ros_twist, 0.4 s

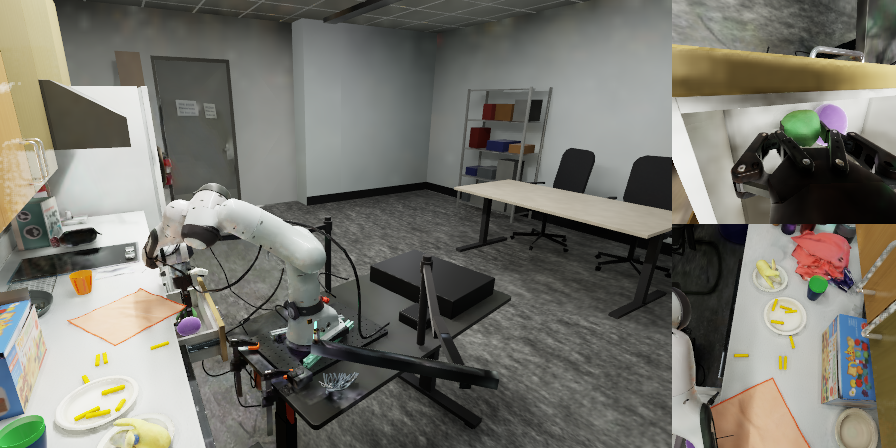R 246 -483 -116, 3 33 -94, 20 92 33, 61. Camera 701 971 716, -63 -72 -30, -75 66 0

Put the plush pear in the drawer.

twist: {linear: {x: -0.001, y: 0.000, z: 0.000}, angular: {x: 0.00, y: 0.00, z: 0.00}}
gripper: {position: 0.021}
